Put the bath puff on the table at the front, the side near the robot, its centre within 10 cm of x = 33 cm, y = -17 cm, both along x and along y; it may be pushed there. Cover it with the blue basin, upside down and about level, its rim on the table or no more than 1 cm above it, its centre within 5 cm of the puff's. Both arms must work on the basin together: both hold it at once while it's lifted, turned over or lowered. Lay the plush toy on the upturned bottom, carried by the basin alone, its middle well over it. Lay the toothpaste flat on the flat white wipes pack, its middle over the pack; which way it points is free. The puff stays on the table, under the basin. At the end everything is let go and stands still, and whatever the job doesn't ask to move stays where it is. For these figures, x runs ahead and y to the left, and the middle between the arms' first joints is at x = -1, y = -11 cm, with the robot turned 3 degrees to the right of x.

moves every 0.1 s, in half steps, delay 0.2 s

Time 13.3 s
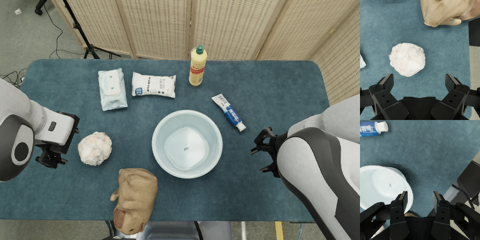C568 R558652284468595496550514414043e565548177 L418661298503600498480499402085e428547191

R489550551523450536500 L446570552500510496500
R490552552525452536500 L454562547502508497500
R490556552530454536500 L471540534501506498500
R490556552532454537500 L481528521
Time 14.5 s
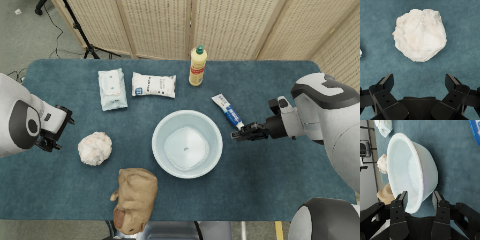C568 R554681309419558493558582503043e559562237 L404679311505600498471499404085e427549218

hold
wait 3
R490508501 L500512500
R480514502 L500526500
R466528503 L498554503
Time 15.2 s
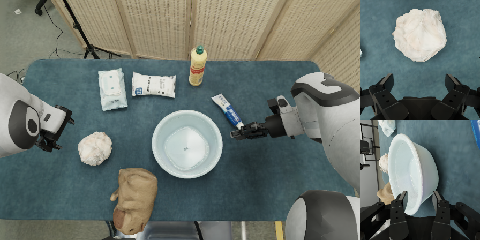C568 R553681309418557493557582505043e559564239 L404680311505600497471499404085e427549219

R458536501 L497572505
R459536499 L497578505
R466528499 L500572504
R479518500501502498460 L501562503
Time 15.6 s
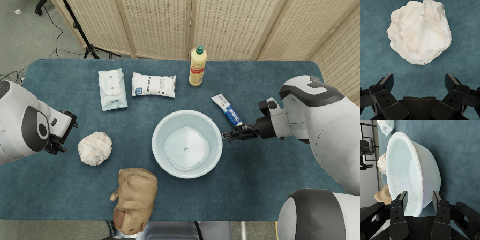C568 R546686309418557493556582505043e558565241 L404691311505600497471499404085e427552227

R486512501501502498460 L501556503
R493508500500500500461 L500540504
R497502501500500500470 L500526504
R502502501500500500479 L500510504
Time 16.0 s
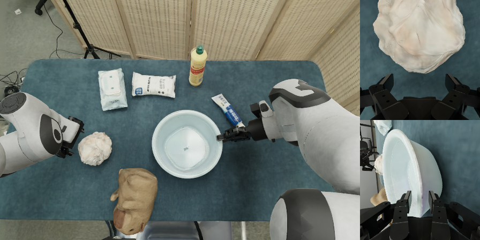C568 R542690309418557493557582505025e556565241 L404703311505600497471499404085e427556236

R502502501500500500488 L501504503
R500502500500500500490
R502502501500500500490
R500494500499500502490 L504502500
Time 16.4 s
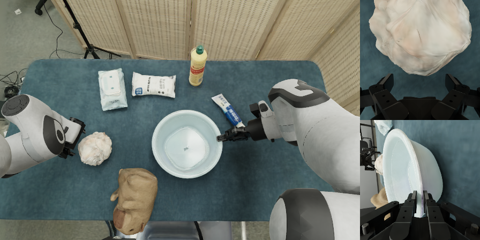C568 R542690309418557493557582505011e556565242 L404705311505600497471499404085e427557239

R500488500500500504490 L505502499
R502470501499500509490 L512502495
R503456499500500512490 L518500492501496498500
R503440499498500515490 L534500485501484498500
R502434497497500517490 L544498480501476498500
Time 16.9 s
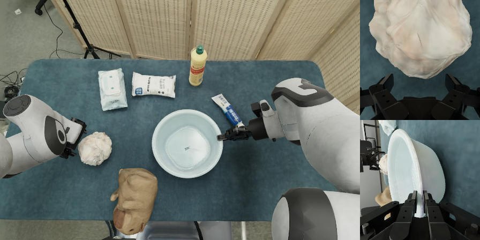C568 R542686309416553493553585505010e557565241 L405706311505600497472499404085e427557238

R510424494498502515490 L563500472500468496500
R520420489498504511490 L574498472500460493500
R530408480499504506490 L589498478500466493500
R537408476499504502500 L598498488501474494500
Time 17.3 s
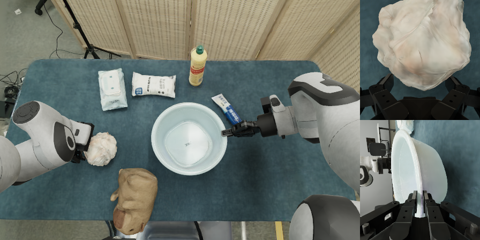C568 R543672309410544494543590503007e561562237 L416706306509600499492499400085e430555236

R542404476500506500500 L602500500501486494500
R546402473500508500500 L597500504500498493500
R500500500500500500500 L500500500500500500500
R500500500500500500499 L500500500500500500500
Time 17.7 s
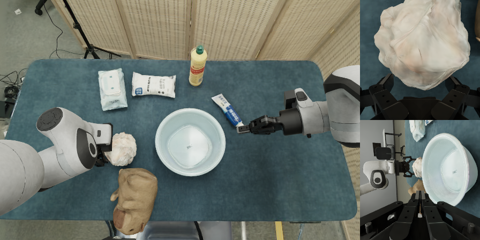C568 R552653306409542498542591501002e564555225 L436706304514599501507500400085e434554233

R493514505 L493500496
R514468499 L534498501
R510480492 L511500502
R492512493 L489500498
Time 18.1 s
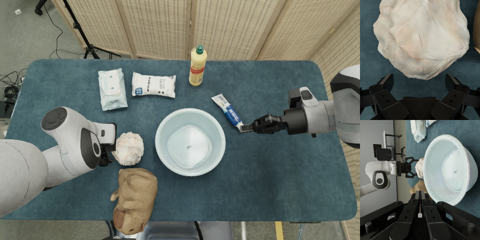C568 R553650306409542499542591502002e565554223 L438705304515599500506499400085e435554233

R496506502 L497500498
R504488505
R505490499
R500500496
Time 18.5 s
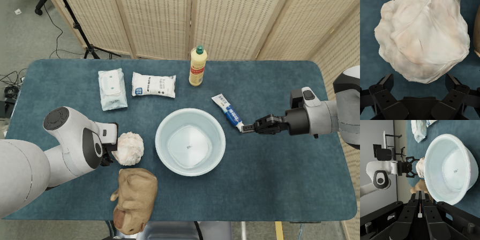C568 R553650305409542499542591501002e565554222 L439705304515599501506500400085e435554233

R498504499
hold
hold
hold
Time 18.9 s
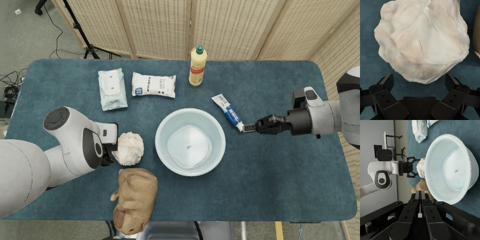C568 R553650305409542499542591501002e565553221 L439705304514599500506500400085e435554233

hold
R503516499500502496540
R504534498500504493540
R506572494497508485538
R507598495499510478529
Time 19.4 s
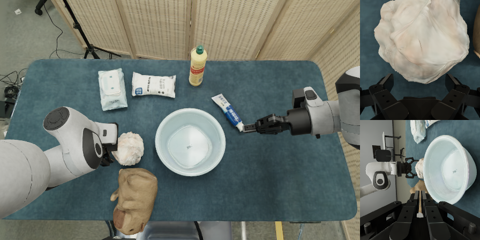C568 R554652305410543500543590501009e565553222 L438705304514599500506500400085e435554233

R507608495500510477520
R505602496499510478512
R507574500499510486500
R503550499501506491500
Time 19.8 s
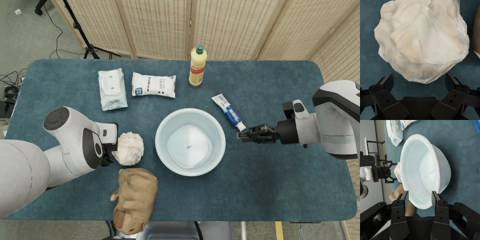C568 R556672304418557505557582496041e564555224 L438705304514599500506500400085e435554233

R501516503
hold
R497498501
hold
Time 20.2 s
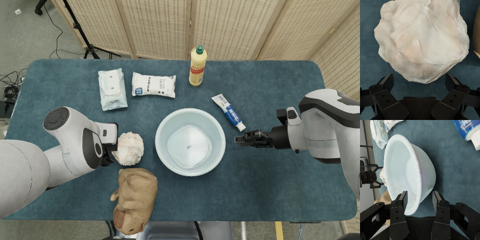C568 R557681304422562507561579494043e563556228 L438705304514599500506500400085e435554233

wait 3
R490506501
R480514502
R465530505
R457540507
R458538508
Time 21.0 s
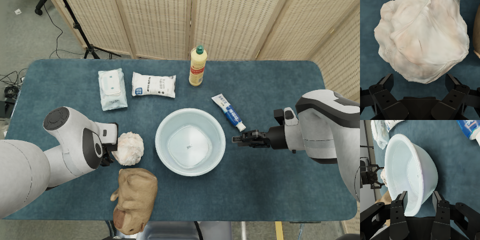C568 R554682304421561508561579494043e562556228 L438705304514599500506500400085e435554233

R465530508
R479518504500502500460
R487514502500500500460
R495508501500500500461
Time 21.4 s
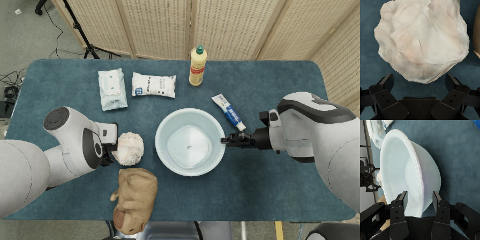C568 R546688305421561508561579494041e559558232 L438705304514599500506500400085e435554233

R498504503500500500470
R501502503500500500479
R501502503500500500488
R502504501500500500489
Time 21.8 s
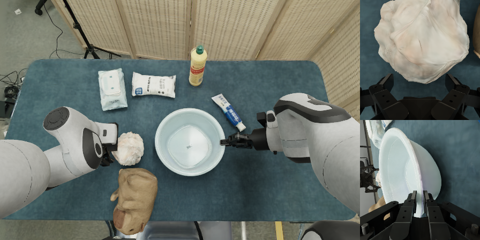C568 R544689305421561508561579494011e559559233 L438705304514599500506500400085e435554233

R502504501500500500489
hold
hold
hold
hold
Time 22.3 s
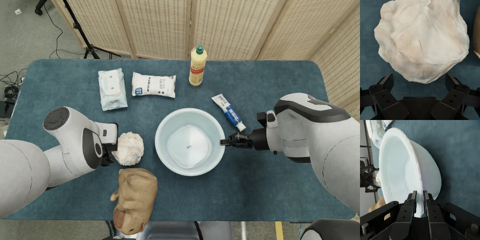C568 R544690305421561508561579494011e559559233 L438705304514599500506500400085e435554233

R500496500
R500490500500500504490
R500476500501500510490 L504500500
R502464501502500517490 L509500501
R504454500502500520490 L522502501500502500500
R503448499503500523490 L536502502501504498500
R508442498503500518490 L552502507499508497500
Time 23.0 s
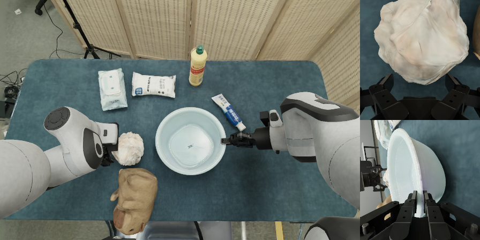C568 R545685306417555508554584494010e561559233 L439705304514599500506499400085e436554233

R515434497504502516490 L562502509500510496500
R528424496503504511490 L573502510500514496500
R535420492500504507490 L578502509500518496500
R542418492501506503490 L581504508499524495500
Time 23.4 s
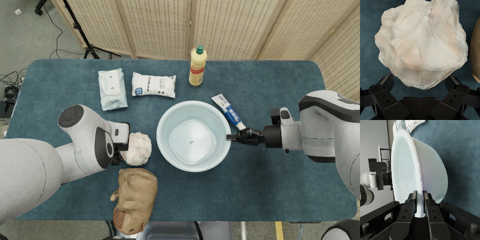C568 R548673306410543511543590495010e564557228 L452705305517599499498499400085e438555234

R542416492499506502490 L580504510499528495500
R548422486499508502490 L579504504499530495500
R550426483499508502490 L579502500499530495500
R556432475501508503490 L579502491500524496500
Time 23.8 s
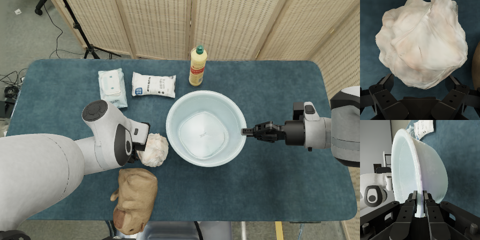C568 R557659306411543516542590492010e567553219 L467705306519598495480499402085e442556236

R558434469502508501490 L577502487499516497500
R562440465500510500490 L575504479500508500500
R563442463499510502490 L571502477
R554450467501508503490 L559502479500496500500
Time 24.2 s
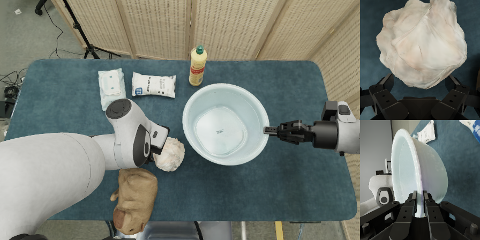C568 R571645301413543524541590489010e569550208 L485705303521597491465499406085e446557237

R548456470501506503490 L548504482500494500500
R528468479500504500490 L529504489
R518476485 L521504492501498498500
R505486491 L509502496
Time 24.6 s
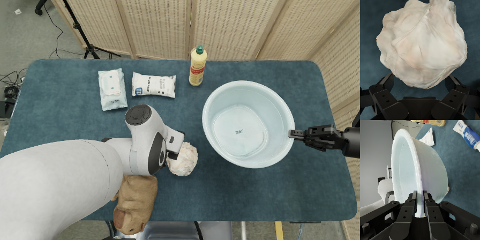C568 R581638296414542529540591487010e570548202 L494705299520598492467499406085e449558236

R500492493
R497494494
R496494495
R496494495
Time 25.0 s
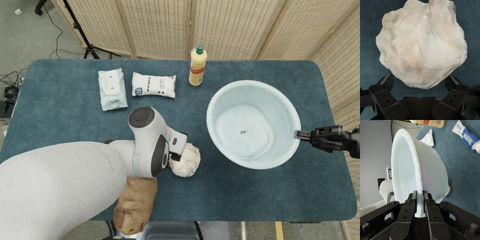C568 R583636295414543529540591487010e570548200 L496705298521597492468499405085e450558236

R498494496
R498496496
R499496497
hold
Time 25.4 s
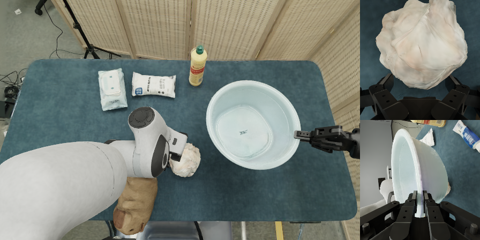C568 R583636295414542529540591487010e570548200 L496706298521597492468499405085e450558236

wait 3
R496502500 L496488502
R488502500 L494474503
R477506500 L486444504500498500500
R468506502500498500490 L479424504
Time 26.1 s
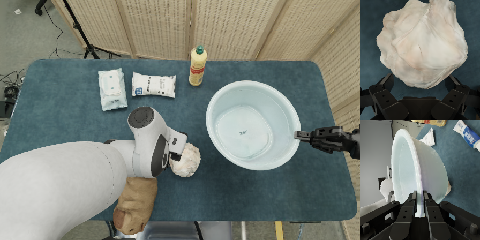C568 R582635295414542529540591487010e570548199 L496705299521597492468500405085e449557235

R459510506 L467408504493482496500
R454510508500498500490 L458406505487468490500
R450512506501498498490 L445410507479452481460
R451510504501496498490 L442414508471438474460
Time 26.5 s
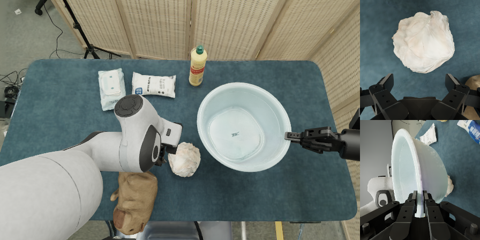C568 R575637295413542527540591487010e569548197 L492689300525597492477498403085e444551224

R455510506 L441416510463432472461
R453510505500498500490 L443416511458430473471
R451510504500498500490 L460412513451432473481
R451508504500496500490 L473410519446434473491
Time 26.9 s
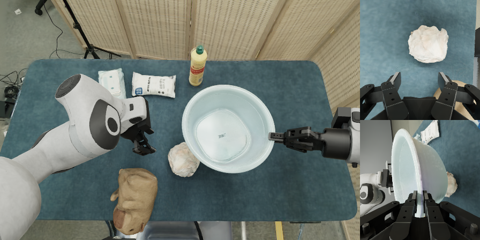C568 R564640295413543524541590489010e567547195 L478668303550586488528471408052e435548214

R454510508 L498404527441438475500
R452512507500498500490 L510402531437442477500
R458510505 L520412530440452479500
R465506505500498500490 L517422526446460482500
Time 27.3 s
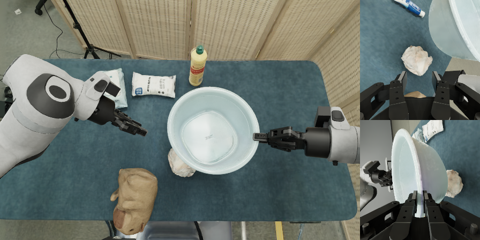C568 R554642296412543521541590489010e566547194 L476648308572568484554431452043e432548213

R479504504 L511446516460474488500
R485502503 L507462511475486492500
R494502503 L504484505486494496500
R496500502 L500496500
